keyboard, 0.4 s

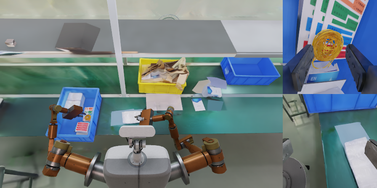R -25 1128 482, -79 60 12, 15 0 99, 73. L -499 1295 615, 54 82 18, 78 -57 27, 32. Camera 1380, 2 84 55, 100 -2 0

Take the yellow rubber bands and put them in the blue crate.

R> a2 r1 s1 x1 L> d1 r97 s34 i1 e4 l5 x1
